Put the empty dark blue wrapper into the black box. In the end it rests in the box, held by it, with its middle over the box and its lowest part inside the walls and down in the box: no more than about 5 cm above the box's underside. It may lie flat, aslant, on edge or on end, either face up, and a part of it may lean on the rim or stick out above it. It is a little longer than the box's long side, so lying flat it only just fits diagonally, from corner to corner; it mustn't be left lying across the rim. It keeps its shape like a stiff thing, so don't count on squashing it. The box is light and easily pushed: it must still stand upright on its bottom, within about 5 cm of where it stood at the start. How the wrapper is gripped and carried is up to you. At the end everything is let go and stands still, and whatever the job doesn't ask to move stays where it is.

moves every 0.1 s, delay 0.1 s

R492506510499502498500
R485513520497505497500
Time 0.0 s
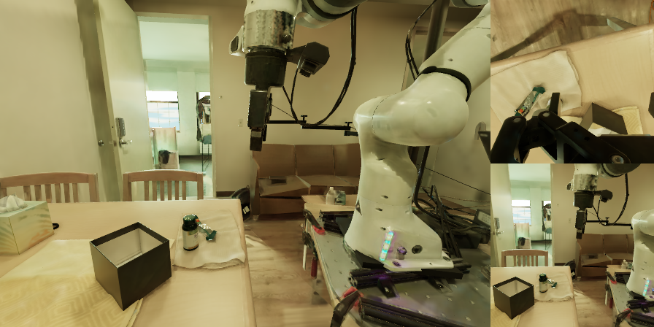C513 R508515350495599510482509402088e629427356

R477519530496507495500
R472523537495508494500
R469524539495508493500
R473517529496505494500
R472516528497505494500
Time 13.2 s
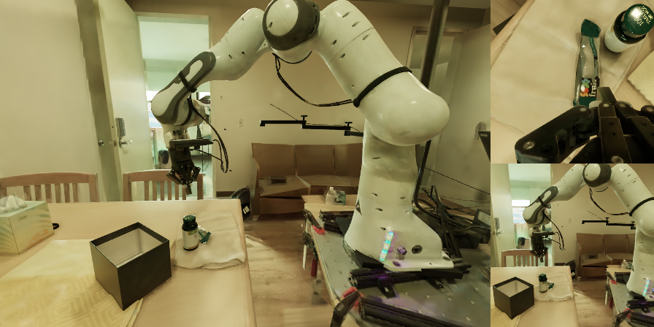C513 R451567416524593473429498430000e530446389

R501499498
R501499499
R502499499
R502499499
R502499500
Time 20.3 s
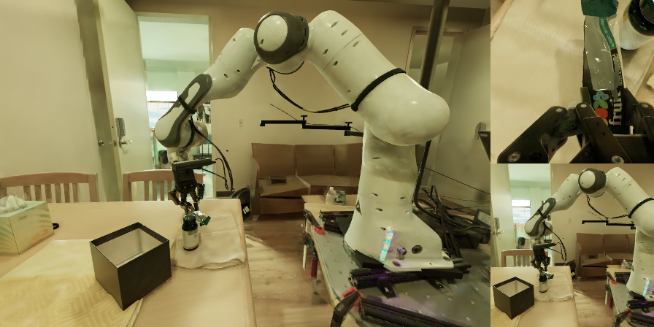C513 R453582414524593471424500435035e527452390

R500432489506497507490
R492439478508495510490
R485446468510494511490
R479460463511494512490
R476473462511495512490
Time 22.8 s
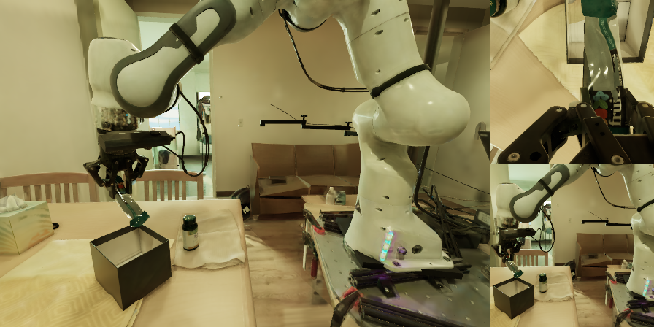C513 R420549369484598512442500419035e538434364

R482508494502498504490
R484507496501499503490
R486507498501499503490
R487506500
R488506500
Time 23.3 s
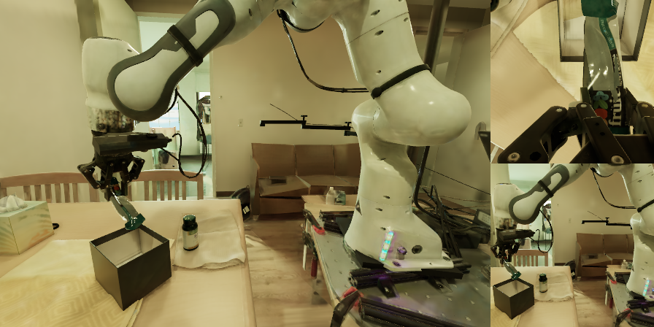C513 R418549367482597514442501418035e537435363

R488506500
R490506499
R493505499
R496503500
hold
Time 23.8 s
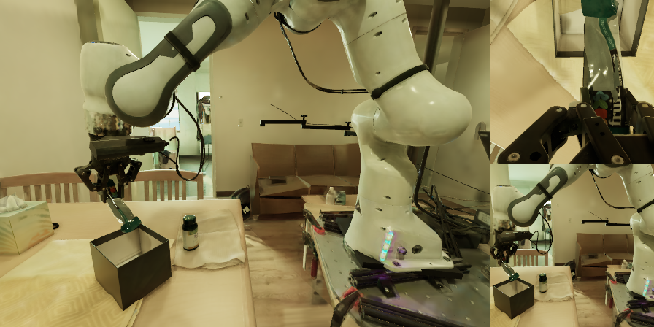C513 R415551367480597514443500418035e535436363

hold
R501498500
R501498500
R502499500
R502499500
R502499500
R502499500
R502499500
R502499500
R505510497503500504490
R508521493506500509490
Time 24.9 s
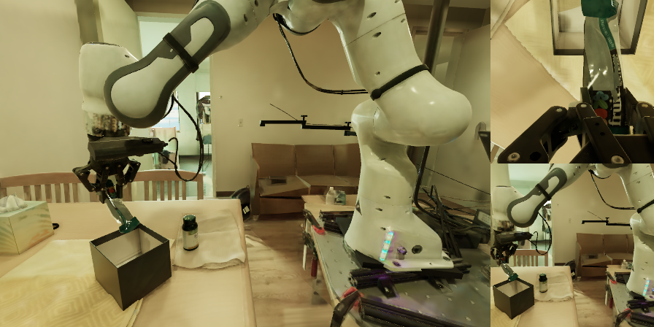C513 R414551367479597514443500418035e535437362

R512535489509500514490
R517543486510500515490
R518542486508501514490
R515537489505501511490
R510530493503501508490
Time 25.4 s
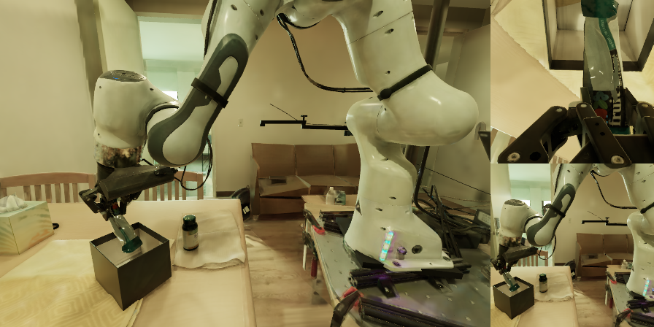C513 R417562364464590526444501417035e534438355

R506524496502501506490
R504520498501501504490
R503518498500501503490
R503516497500501503490
R503515497
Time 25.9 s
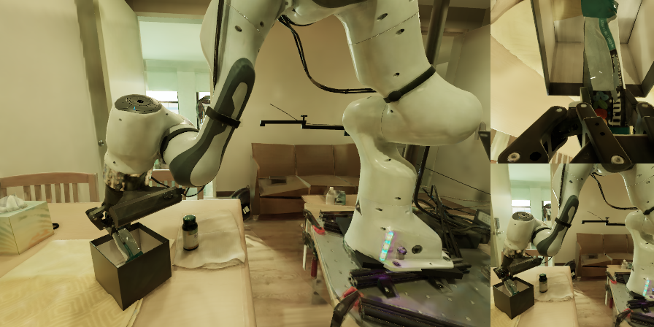C513 R420570363459586529444501417035e532441348

R503514497
R504514497500501502490
R503513498
R503511498
R503508498
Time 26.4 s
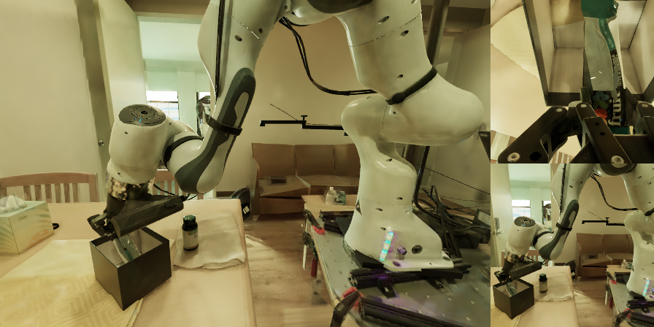C513 R420573362457585530444501417035e531443345

R502506499
R501504499
R501504499
R502504499
R502504499
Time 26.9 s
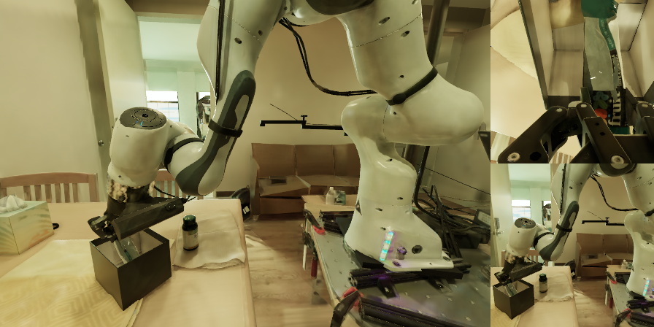C513 R420574362457585530444501417035e531444344

R502504499
R501502499
hold
hold
hold
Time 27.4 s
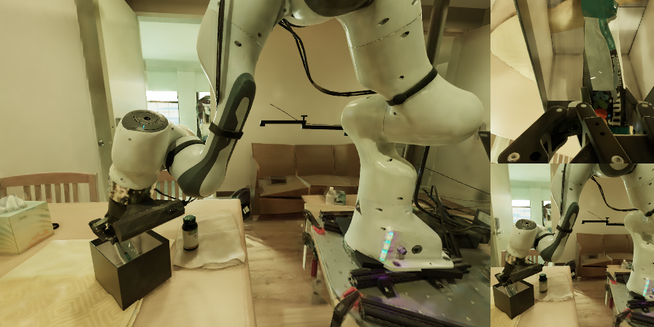C513 R421575362457585530443500418035e531444343

hold
R500499500500500501528
R500499500500500501528
R500500500500500500528
R501501500500500500519
R501501500500500500511
